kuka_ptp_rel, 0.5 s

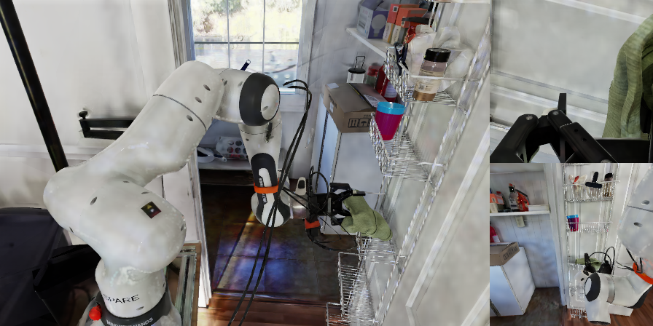R joints 54 58 -5 -106 -117 93 66, 601 342 53, 97 -19 14, 9 -25 -96, 66. Camera 179 -369 669, 6 84 -54, 100 -7 1

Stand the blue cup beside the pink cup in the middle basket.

PTP_REL {A1 2.13, A2 -0.45, A3 1.93, A4 -2.75, A5 2.55, A6 -3.10, A7 0.94}
GRIP(65.7)
